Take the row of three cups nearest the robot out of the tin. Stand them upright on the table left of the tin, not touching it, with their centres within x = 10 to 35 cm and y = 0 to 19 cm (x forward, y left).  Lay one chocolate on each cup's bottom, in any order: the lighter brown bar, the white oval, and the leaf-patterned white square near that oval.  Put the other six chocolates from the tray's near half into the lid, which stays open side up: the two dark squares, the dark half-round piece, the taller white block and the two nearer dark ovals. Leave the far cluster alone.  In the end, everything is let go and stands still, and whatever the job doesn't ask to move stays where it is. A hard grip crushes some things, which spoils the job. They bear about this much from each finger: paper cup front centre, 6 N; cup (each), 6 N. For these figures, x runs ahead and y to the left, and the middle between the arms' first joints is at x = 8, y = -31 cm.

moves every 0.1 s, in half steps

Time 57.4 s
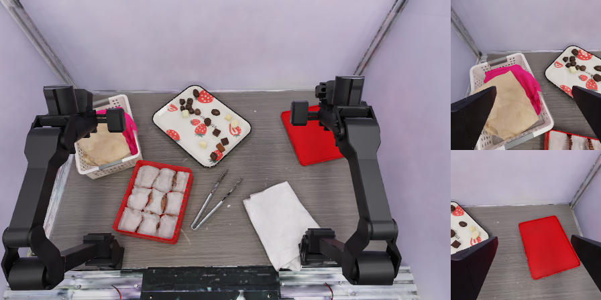C561 R566653371503565576600498498086 L409657370498565576600502500086

R482512501498498499500
R463524504497494501500
R430548507491486500500
R406564510487480501500
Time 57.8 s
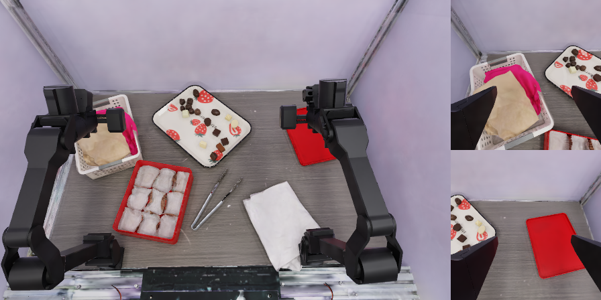C561 R556659372498569573600498505086 L409657370498565576600502500086

R387578510479472498500
R384578511477466499500
R380580511476462496500
R382580510474460495500
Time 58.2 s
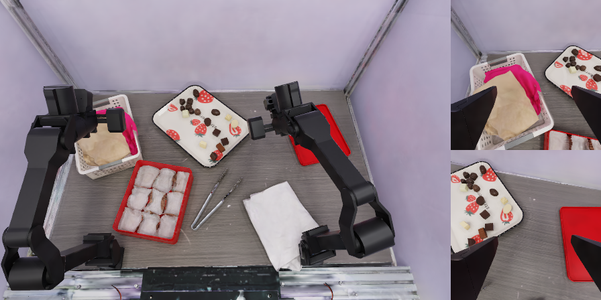C561 R533676374484580558596499528086 L409657370498565576600502500086

R380576509477462492500
R382576510477464492500
R385574509482468492500
R393570510485474494500
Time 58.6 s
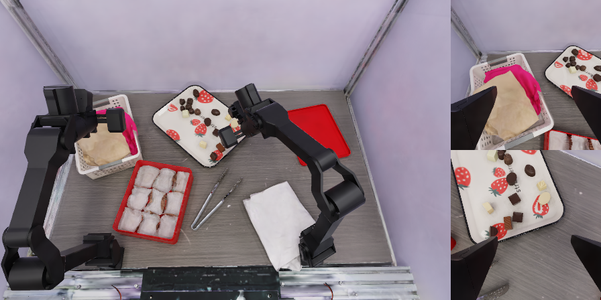C561 R510692376477589540586500550086 L409657370498565576600502500086

R421550505491484496500
R446532505494492498500
R478512506
R490502502
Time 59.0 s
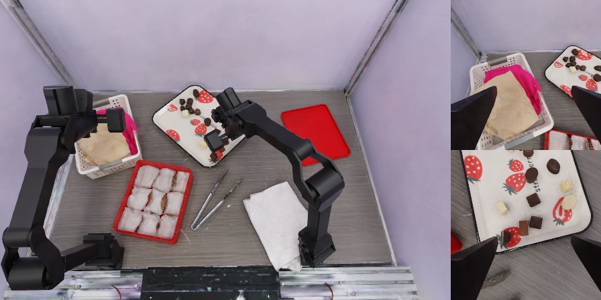C561 R501698377476591535583500555086 L409657370498565576600502500086

hold
hold
hold
hold
R488508503498494499460
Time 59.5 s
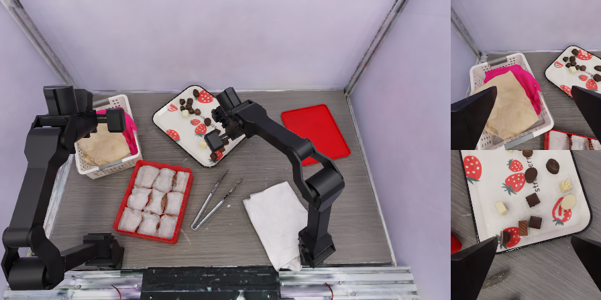C561 R501699377476591535583500555078 L409657370498565576600502500086

R473518506497488497460
R446534509490462489462
R427548512484440482484
R422552514483434479505
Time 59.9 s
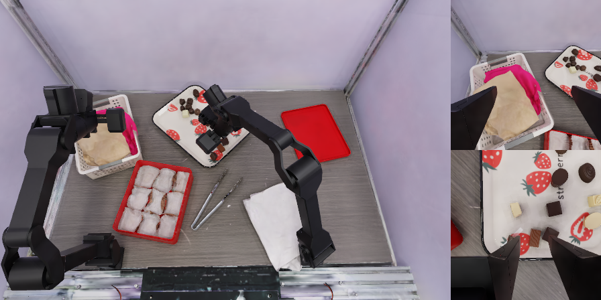C561 R490706379476595520564500577034 L409657370498565576600502500086

R424554510484436478500
R443538510489458484500
R460526507495476491500
R481512505499492497500
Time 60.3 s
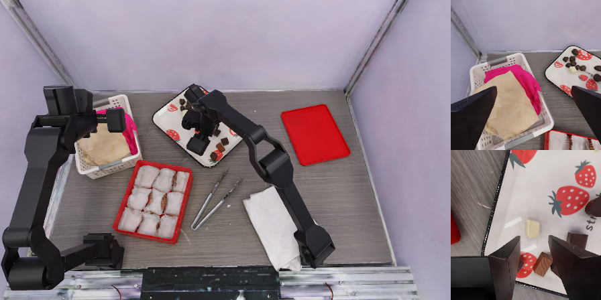C561 R479714381481598508542501591032 L409657370498565576600502500086

R495504502
hold
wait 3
R499514502500508500500
R498528504500514500500
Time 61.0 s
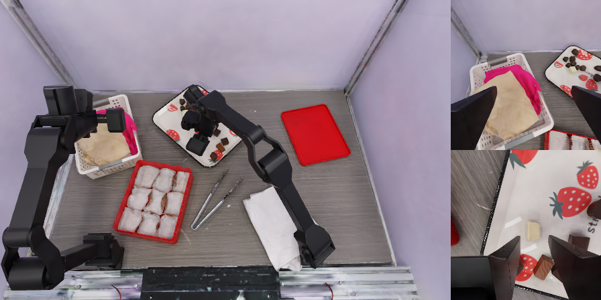C561 R479716381481598508543501590032 L409657370498565576600502500086

R497536501500516500500
R498536504500514500500
R497528503500508500500
R498522504
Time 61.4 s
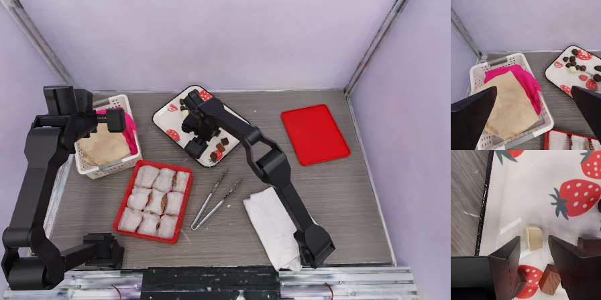C561 R478722381482598510551501586032 L409657370498565576600502500086

R500518500
R498516499
R498508499
hold
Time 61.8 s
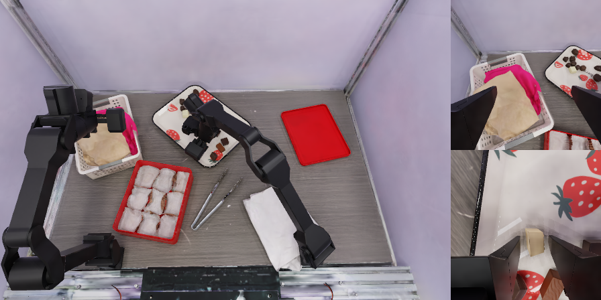C561 R478724381482598510551501586032 L409657370498565576600502500086

hold
hold
hold
R500500500500500500476
R502502501500500500476
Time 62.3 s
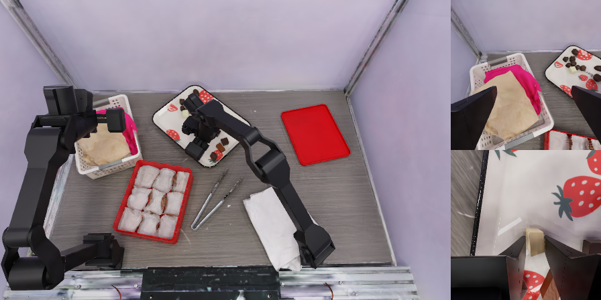C561 R478724381482598510551501586016 L409657370498565576600502500086

R502502501500500500488
hold
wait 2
R500502500500500500504
R500478500
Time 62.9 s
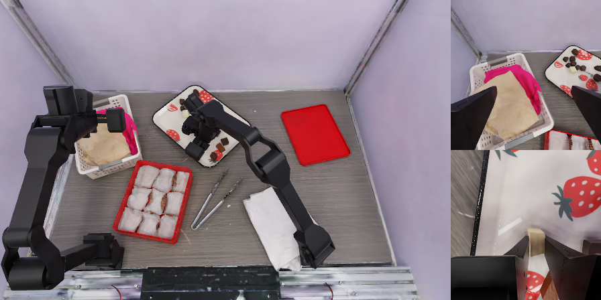C561 R478724381482598510551501586013 L409657370498565576600502500086

R500456500
R537436510500506500490
R575428517500512500490
R612454529500520500504
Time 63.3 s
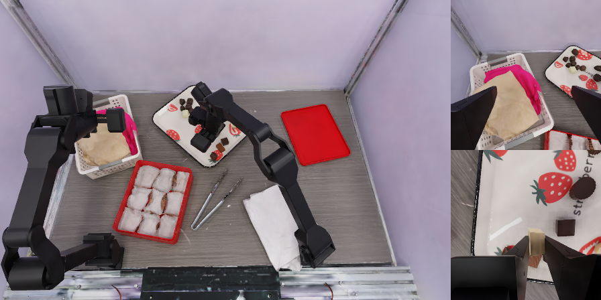C561 R488712384483598511555500583013 L409657370498565576600502500086

R630484532500526500500
R638504534500532500500
R639504536500536500500
R637502536500538500500
